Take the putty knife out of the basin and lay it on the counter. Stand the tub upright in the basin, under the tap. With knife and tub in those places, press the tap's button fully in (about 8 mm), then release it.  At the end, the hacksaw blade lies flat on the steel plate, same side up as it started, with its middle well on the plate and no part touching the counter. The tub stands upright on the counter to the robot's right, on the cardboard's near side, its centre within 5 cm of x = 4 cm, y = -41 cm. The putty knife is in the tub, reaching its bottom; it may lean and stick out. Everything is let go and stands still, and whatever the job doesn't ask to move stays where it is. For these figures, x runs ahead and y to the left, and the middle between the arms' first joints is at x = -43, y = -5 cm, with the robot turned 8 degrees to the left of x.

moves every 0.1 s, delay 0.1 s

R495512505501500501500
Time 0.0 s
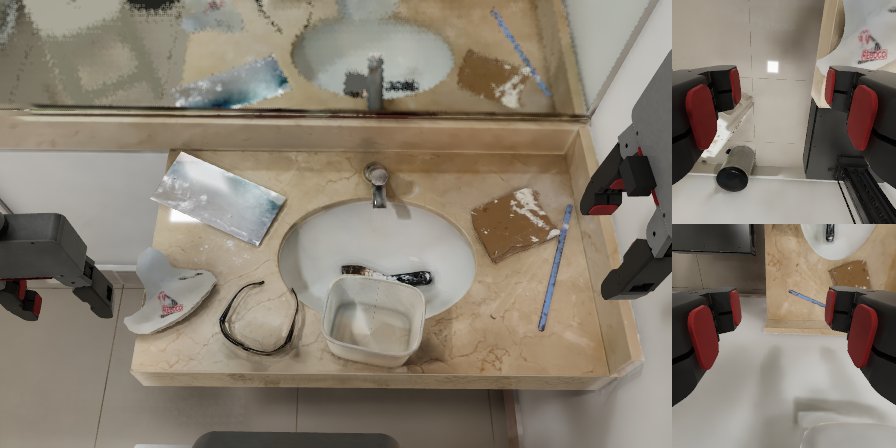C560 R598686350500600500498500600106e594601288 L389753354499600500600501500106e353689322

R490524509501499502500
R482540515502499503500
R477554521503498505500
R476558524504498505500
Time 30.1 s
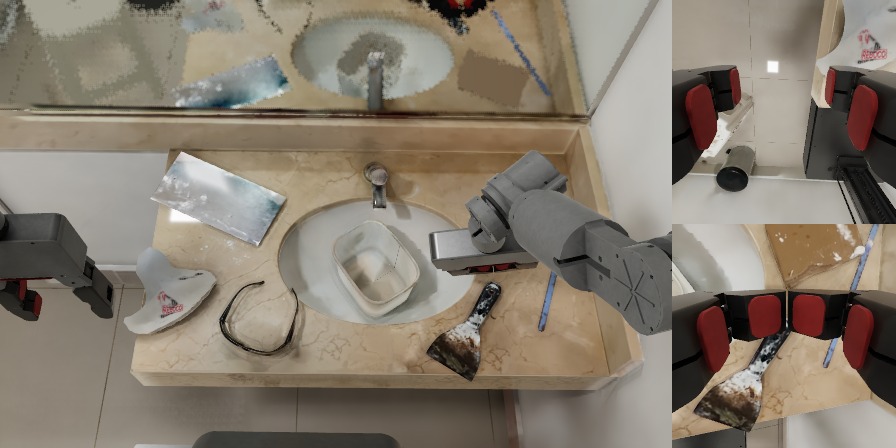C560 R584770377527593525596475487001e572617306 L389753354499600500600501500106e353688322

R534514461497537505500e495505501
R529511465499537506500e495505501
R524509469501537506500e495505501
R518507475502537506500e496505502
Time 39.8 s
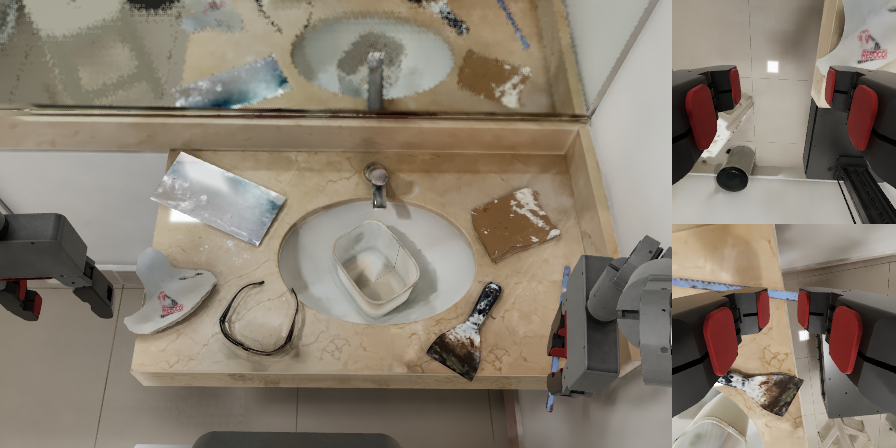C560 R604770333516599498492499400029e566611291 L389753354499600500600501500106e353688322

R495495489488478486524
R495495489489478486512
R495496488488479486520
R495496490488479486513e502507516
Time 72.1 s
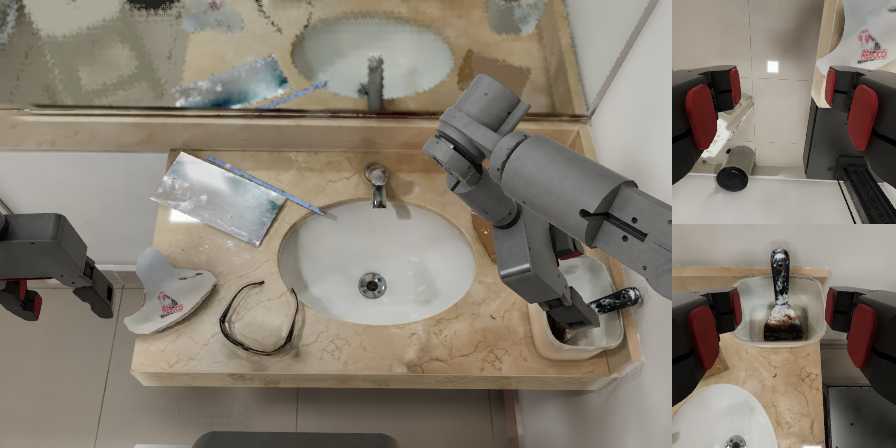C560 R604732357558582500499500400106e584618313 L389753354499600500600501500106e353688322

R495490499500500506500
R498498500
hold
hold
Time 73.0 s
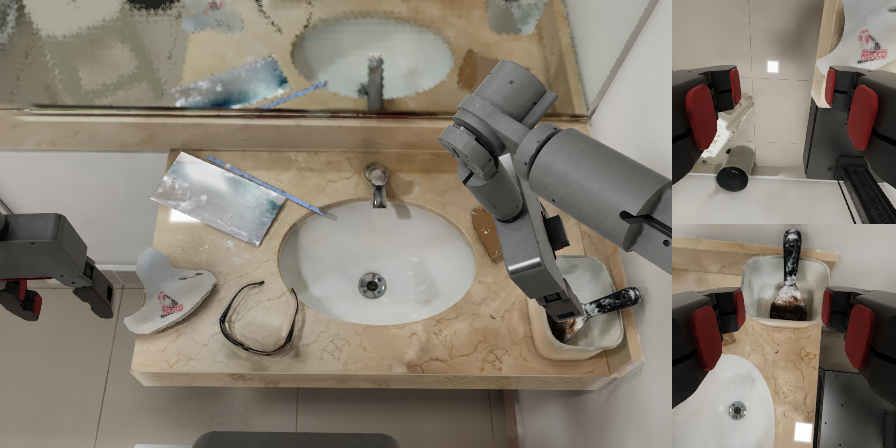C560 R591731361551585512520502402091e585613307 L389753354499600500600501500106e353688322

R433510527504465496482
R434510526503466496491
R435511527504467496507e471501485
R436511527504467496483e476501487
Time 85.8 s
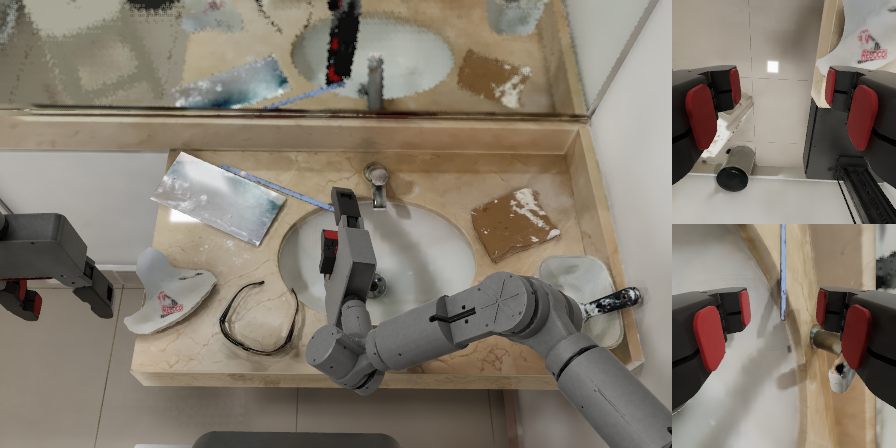C560 R506783418490546588521414547079e559679325 L389753354499600500600501500106e353688322

R499507511
R499506508500500500508
R499505506500500500485
R499503504500500500492
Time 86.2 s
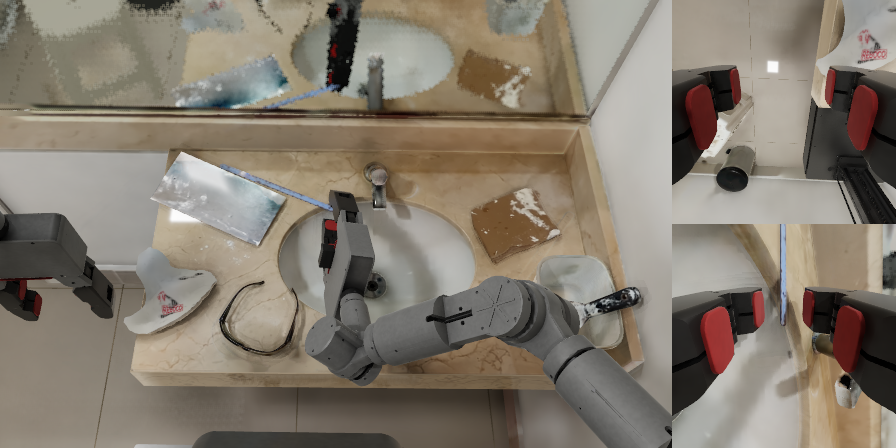C560 R505785421490546588522415547067e559680325 L389753354499600500600501500106e353688322

R500501502500500500491
R500500501500500500476
R500500500500500500486
R500501500
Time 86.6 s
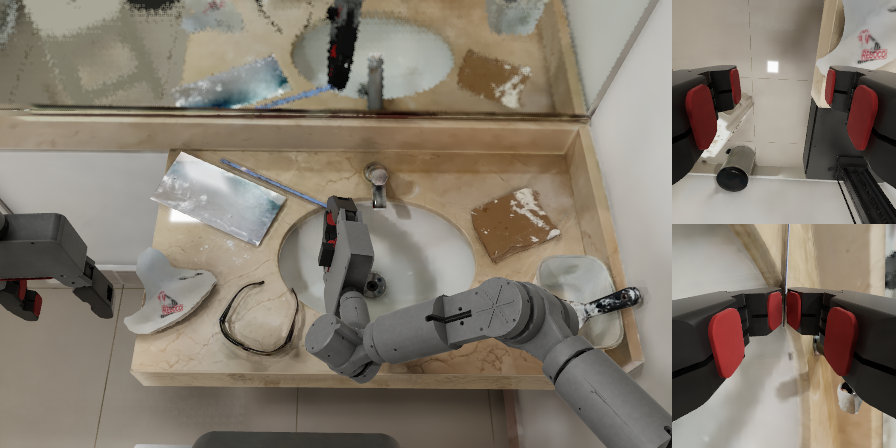C560 R505785422490546588521414547039e559681325 L389753354499600500600501500106e353688322

R500501501500500500479
R500500501500500500468
R499500501500500500494
hold
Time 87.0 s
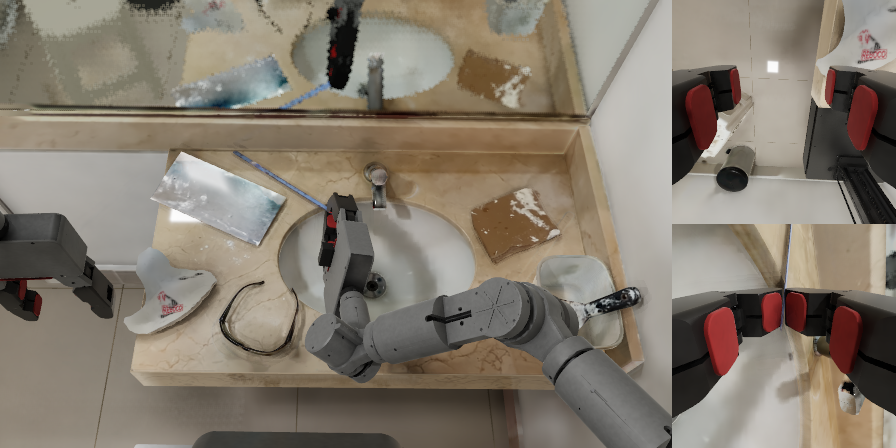C560 R505786422490546588522414547002e559681325 L389753354499600500600501500106e353688322

hold
hold
R500500501
hold
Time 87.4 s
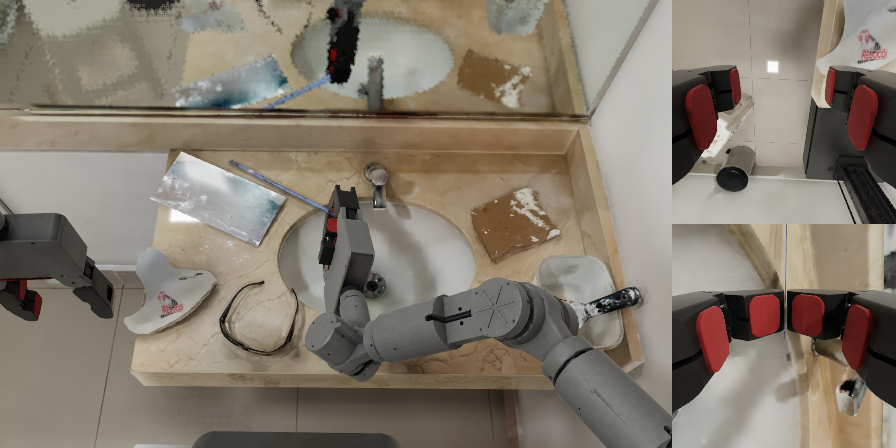C560 R505785423490546588522414547001e559681325 L389753354499600500600501500106e353688322

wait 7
R500494500
R499488499
R497482497500499501500
R494477495
R486484492498496504500e502475501
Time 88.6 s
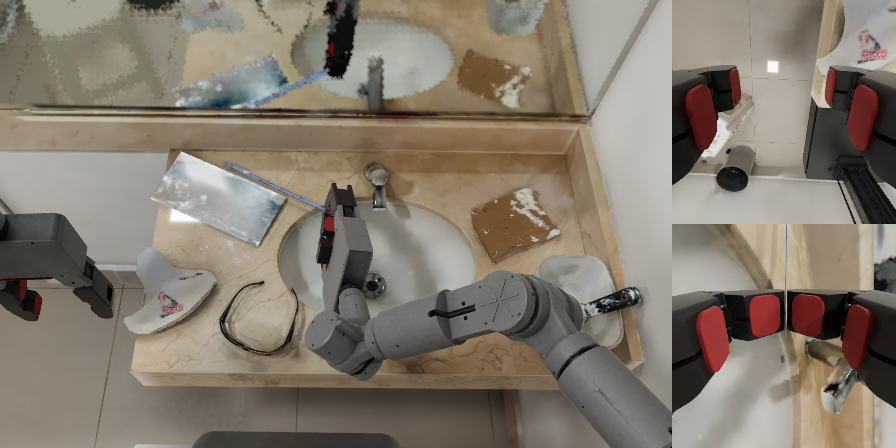C560 R503779421489546588521415548001e560675326 L389753354499600500600501500106e353688322

R478493489496492506500e505476503
R473497487496490506500
R472501486496489506500
R477499490497492506500
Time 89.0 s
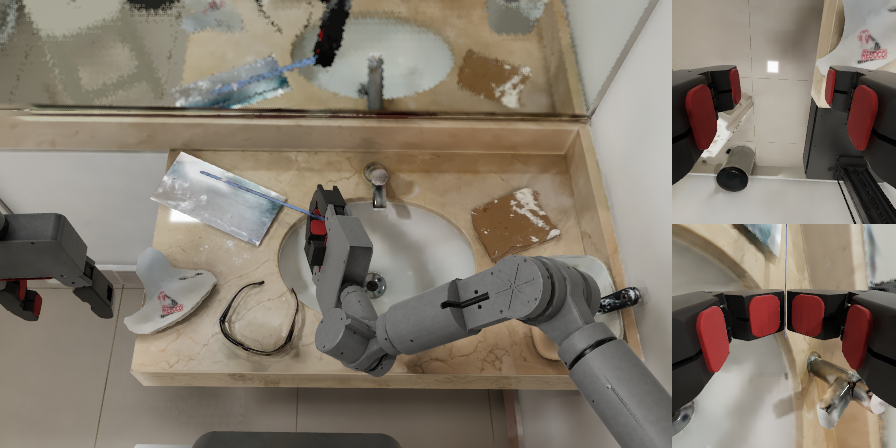C560 R492778415472550582520419556001e562667327 L389753354499600500600501500106e353688322

R483500491497494505500
R492500496498497502500
hold
hold
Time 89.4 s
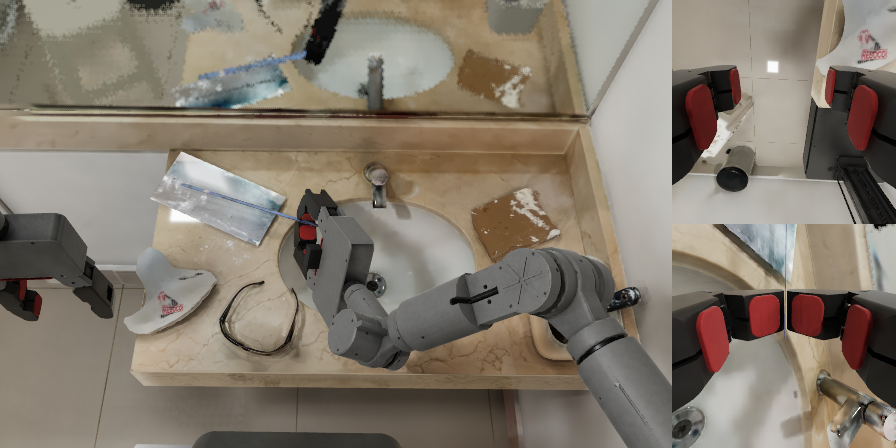C560 R488778413466551579519421559001e563664327 L389753354499600500600501500106e353688322

hold
hold
R501502500
R500505500
R500509500500500499500
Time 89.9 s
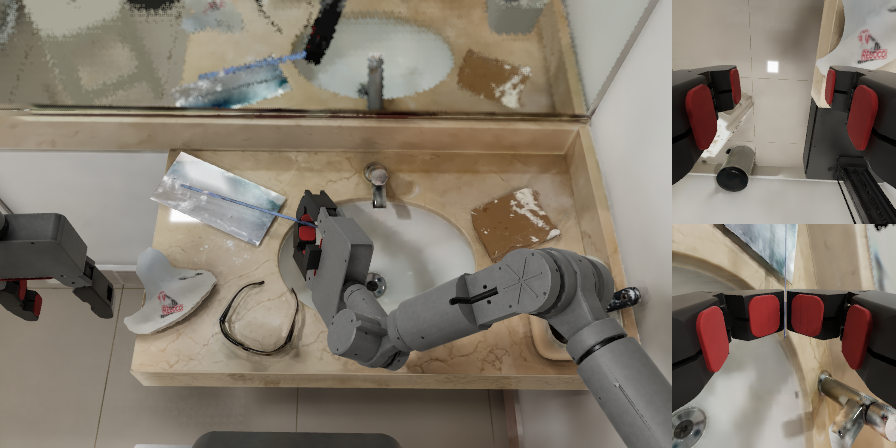C560 R488778413466551579519421559001e563665327 L389753354499600500600501500106e353688322

R500513500499500498500
R500513500
R500510499499500498500
R501505499
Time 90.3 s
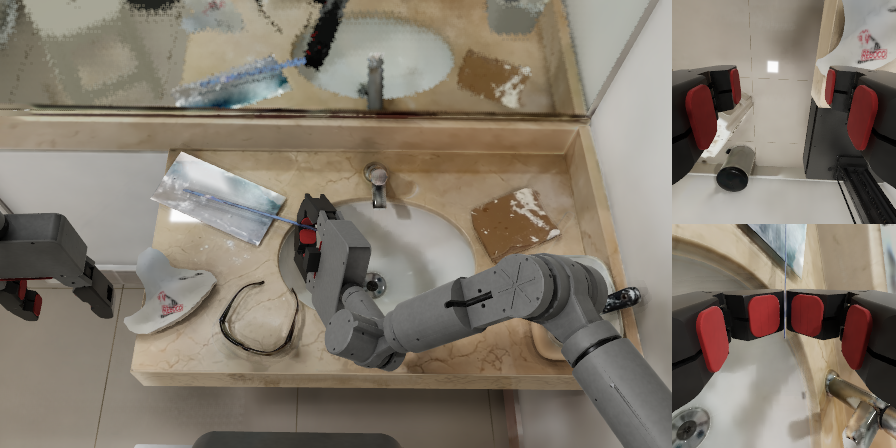C560 R489784413468553579517421560001e562667327 L389753354499600500600501500106e353688322

R501501499
R500499499500500500514
R500498499500500500505
R500498499
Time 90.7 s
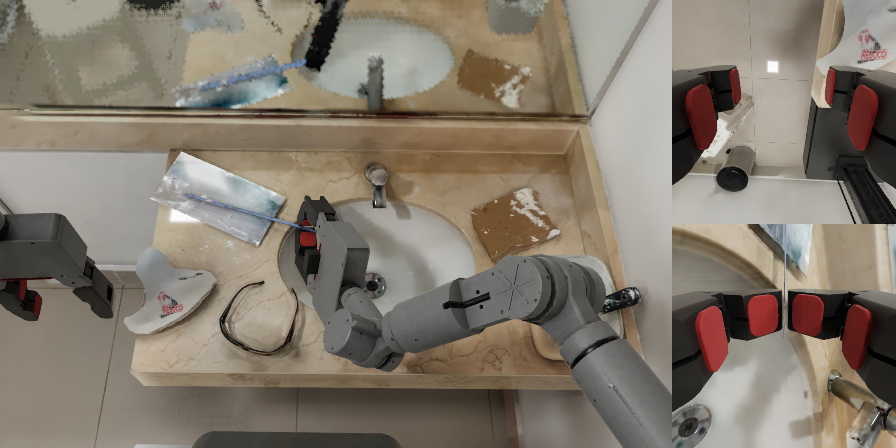C560 R489784413468553579516422560002e562668327 L389753354499600500600501500106e353688322

R500499499
R501499499
R501498499
R500498499500500500506
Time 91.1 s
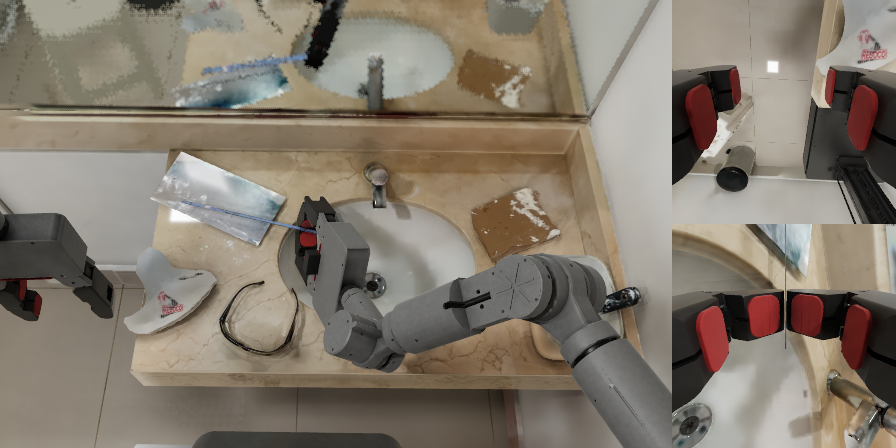C560 R489783412468553578516422560001e562667326 L389753354499600500600501500106e353688322

R500498499500500500506
R500499499500500500505
R501499499
hold
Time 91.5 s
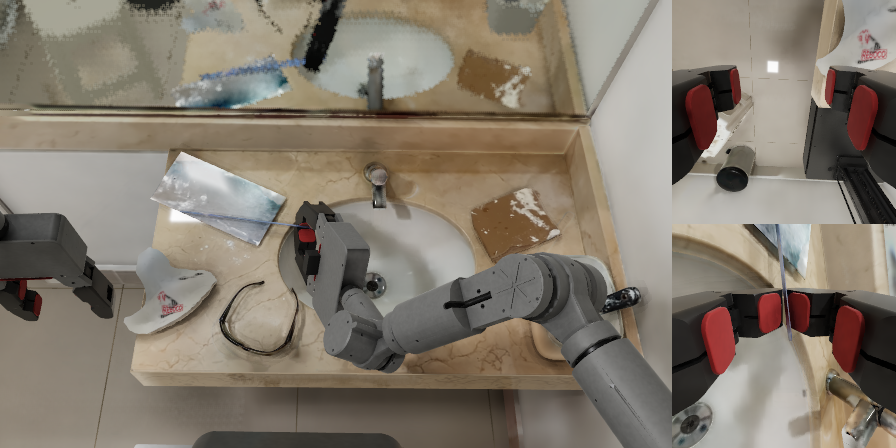C560 R489782412468553578516421560002e562666326 L389753354499600500600501500106e353688322

hold
hold
hold
hold
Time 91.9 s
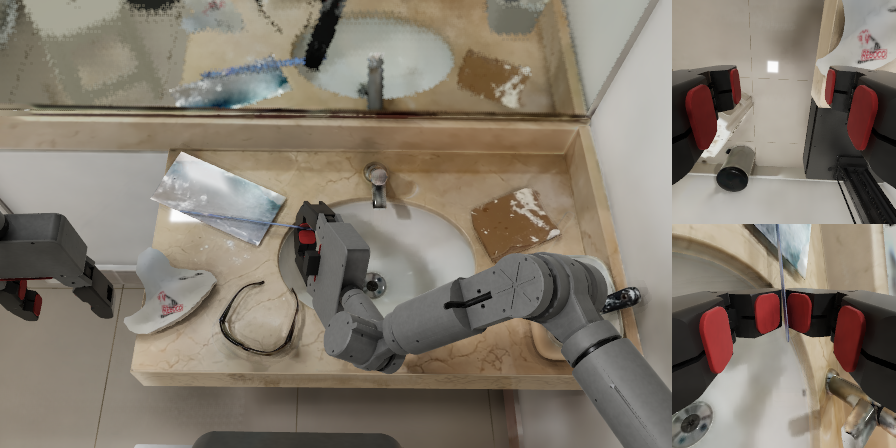C560 R489782411468553578516421560002e562666326 L389753354499600500600501500106e353688322

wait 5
R501500501500501500500
R501500501500502501500
R502501502499504501500
R502502501499505500500
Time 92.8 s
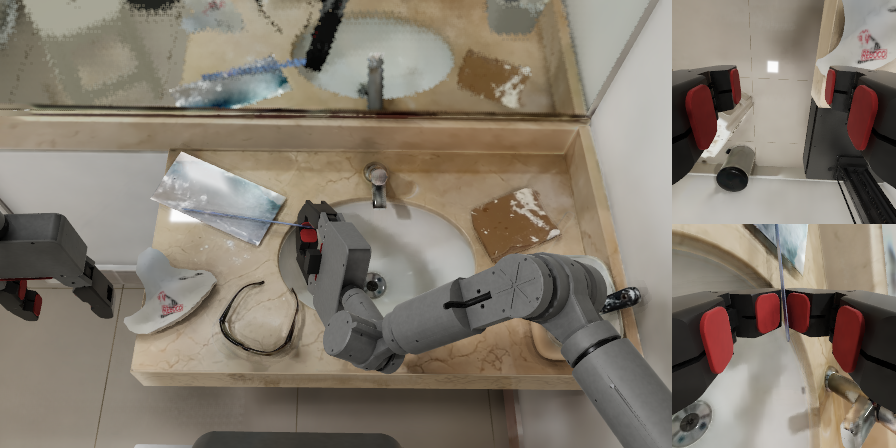C560 R490782412470553579519422560002e561667326 L389753354499600500600501500106e353688322

R502502501499505500500
R502502502499505500500
R502502502499505500500
R502502502499505500500
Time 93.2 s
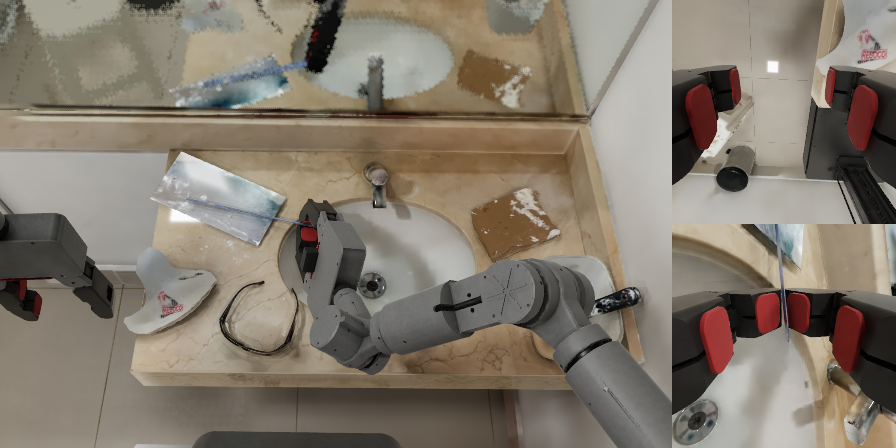C560 R490783413475554580523423559002e559668325 L389753354499600500600501500106e353688322

R501502501499504500500
R501502500499503500500
hold
hold
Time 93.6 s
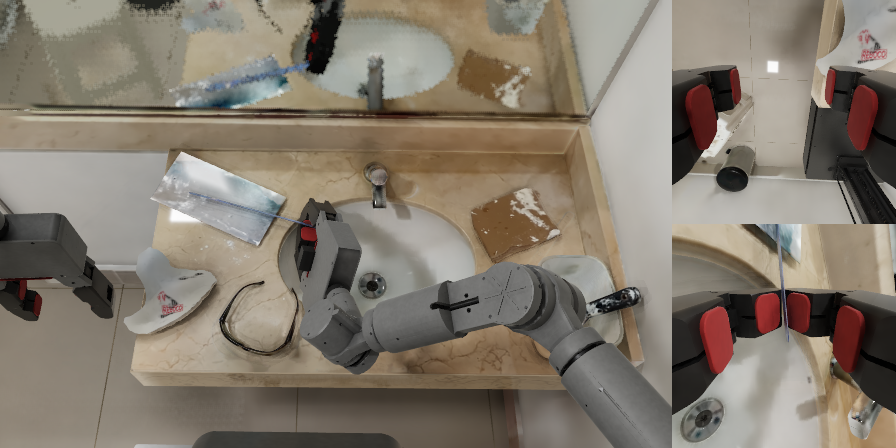C560 R491783414479555581526423559002e559671325 L389753354499600500600501500106e353688322

hold
hold
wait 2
R500499500500500500505
R501499500500500500505
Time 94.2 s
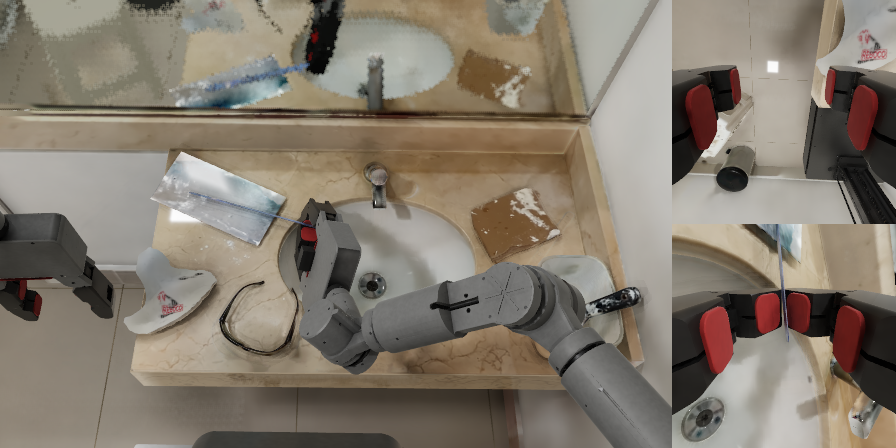C560 R491783414480555581526423559003e559671325 L389753354499600500600501500106e353688322

R500500500500500501505
R500500499
R501499500500500500506
R500499500500500500506
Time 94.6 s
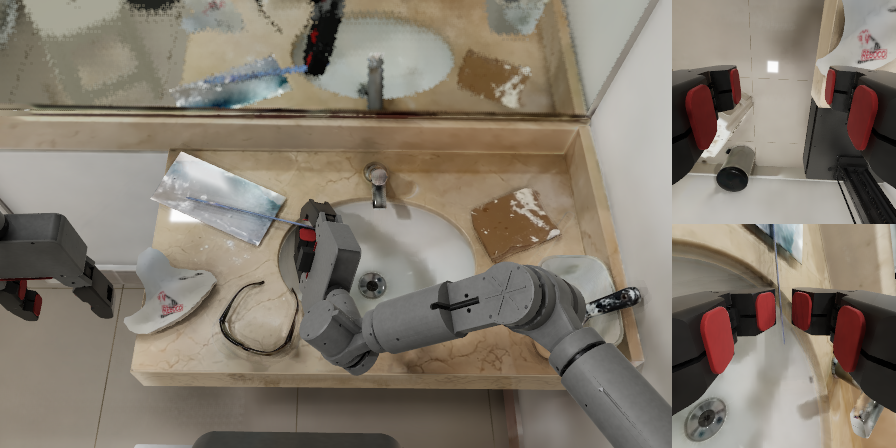C560 R491784413479555581526424559013e559671325 L389753354499600500600501500106e353688322

R500499499500500500513
R501500499500500500513
R501500500500500500507
R500500499500500500508
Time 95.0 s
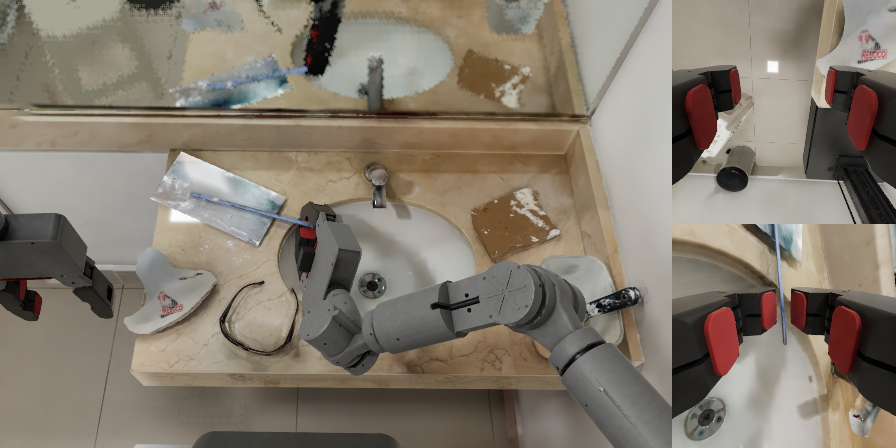C560 R491783413479555581526424559023e559671325 L389753354499600500600501500106e353688322

R500499499500500500512
R501499499500500500519
R503499498500500500514
R504499497500500500517
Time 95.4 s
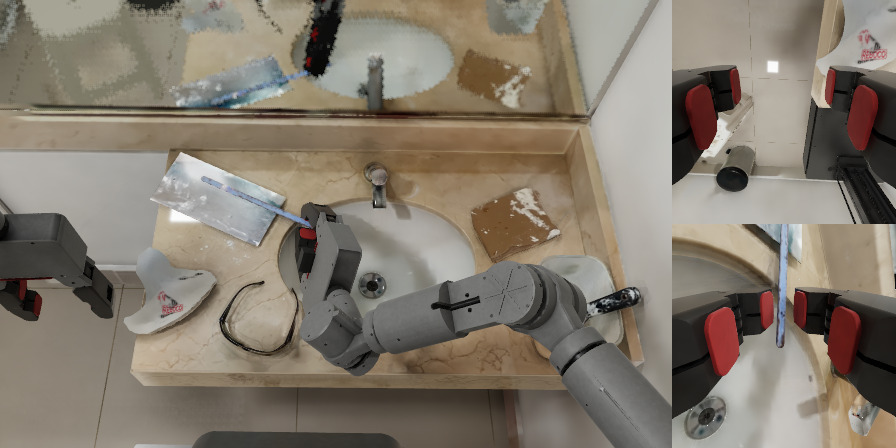C560 R491783412479555581526424559048e559670326 L389753354499600500600501500106e353688322

R506498497500500500519
R507498497500500500523
R509498496500500500517
R511497496500500500527
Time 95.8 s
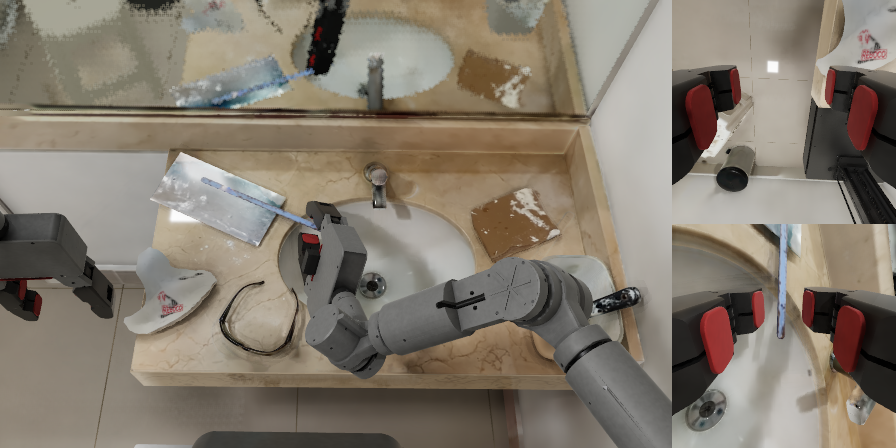C560 R494783411479555581526424559066e561669326 L389753354499600500600501500106e353688322

R513496496500500500513
R516496496500501500521
R517497496500501500512
R517497496500500500519
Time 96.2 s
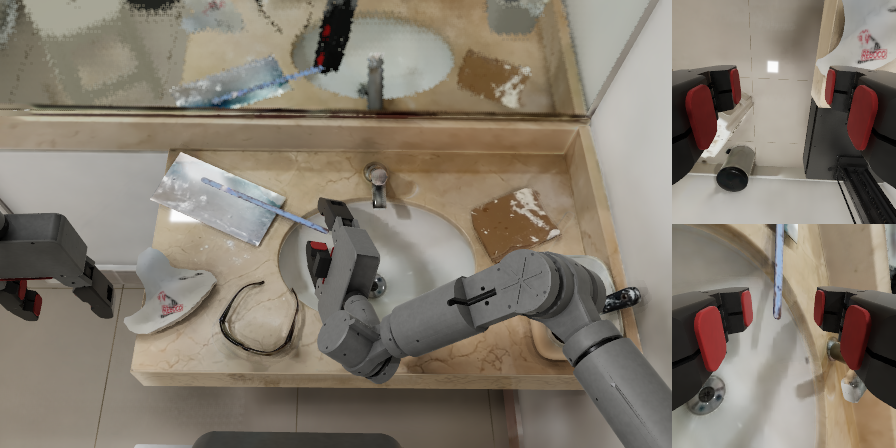C560 R500781409480556581526424559102e564666328 L389753354499600500600501500106e353688322

R514497497500500500507
R510497498500500500515
R504498499
hold
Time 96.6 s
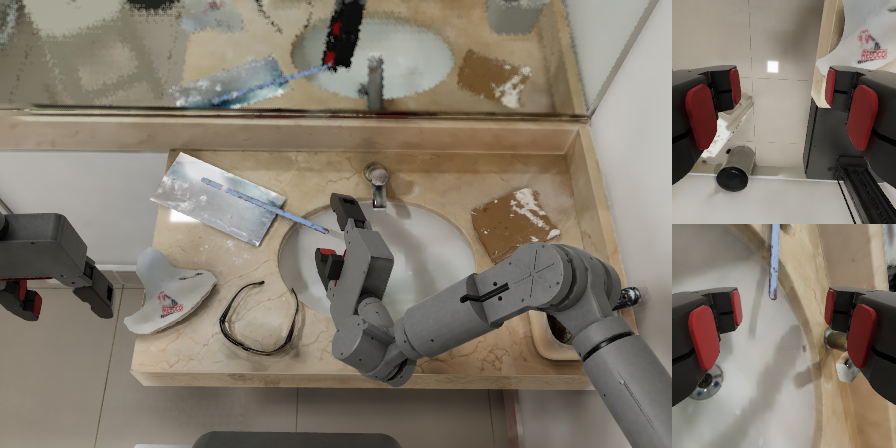C560 R504780408479556580526424559106e566664329 L389753354499600500600501500106e353688322

hold
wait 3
R502500499
R504500498
R507500497500500500496
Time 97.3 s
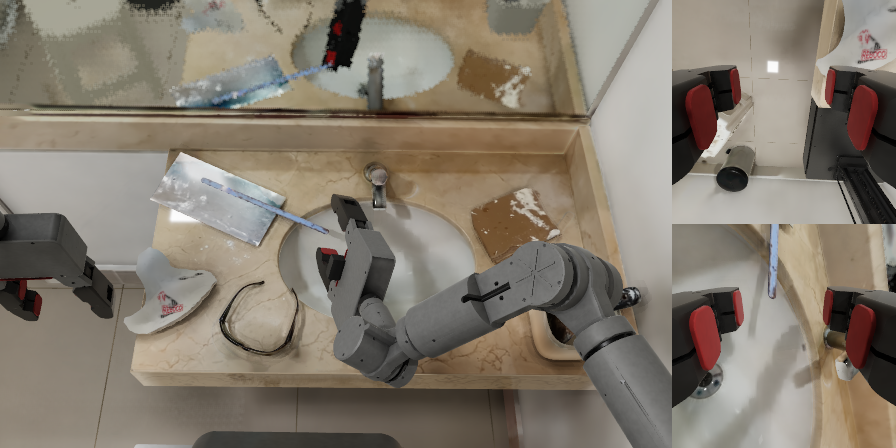C560 R505780407479556580526424559106e567663329 L389753354499600500600501500106e353688322

R509500496
R509500496
R509500497500500500508
R507498502500501500486
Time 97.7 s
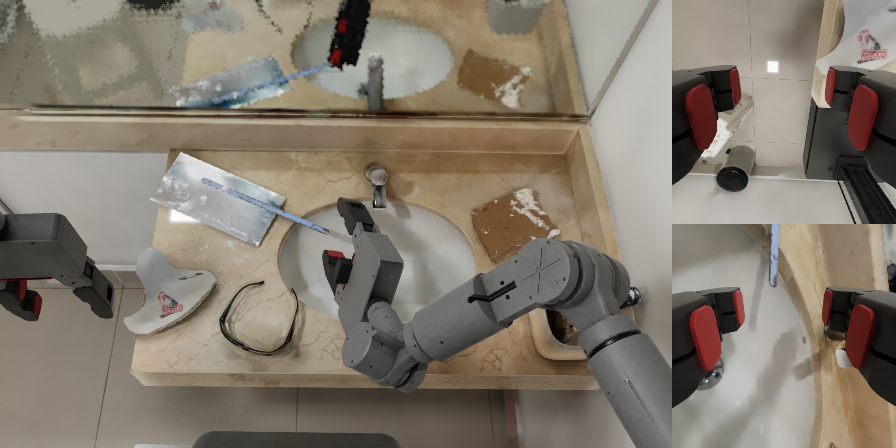C560 R509780405479556580526424559096e568662329 L389753354499600500600501500106e353688322

R505497507500502499492
R503497509
R502496510499501499486
R502497509499502499480
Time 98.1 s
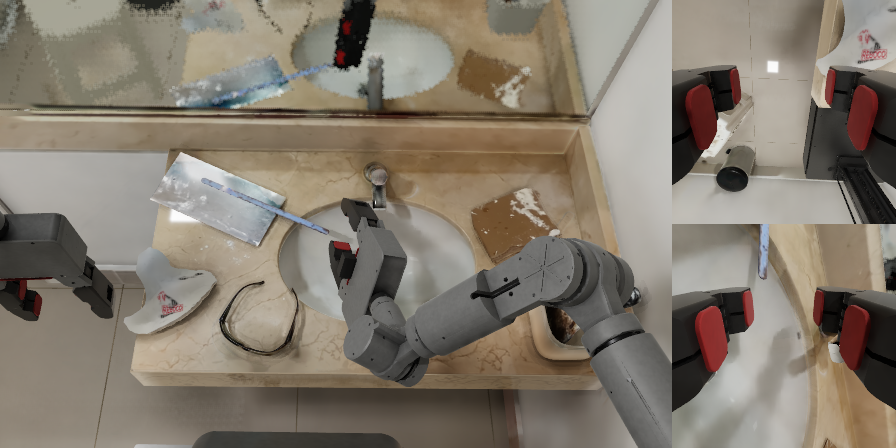C560 R510779409482556581526424559049e569661329 L389753354499600500600501500106e353688322

R502497510500502499500
R501496510500502498494
R501497509499502498490
R497499507499501499509
